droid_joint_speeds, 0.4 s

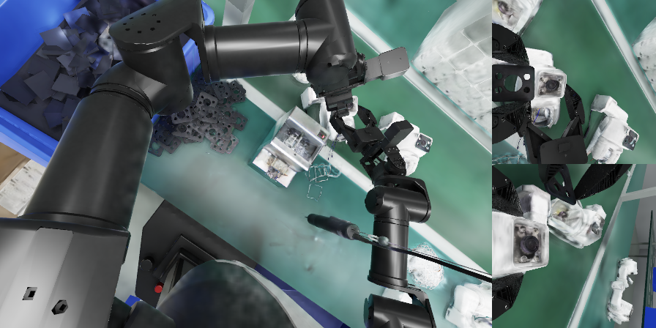R joints -32 -18 35 -70 -19 21 25, 630 -33 82, 61 63 -47, 72 -70 0, 77. L joints -65 28 -62 -84 71 62 11, 585 12 161, 44 -43 -79, -70 -72 0, 48. Camera 162 200 752, 18 -11 -98, 57 -80 20

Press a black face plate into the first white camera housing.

[0.00, -0.01, 0.00, 0.00, -0.01, 0.00, 0.00, 0.62, -0.18, -0.37, -0.12, 0.54, -0.17, 0.01, -0.20, 0.54]
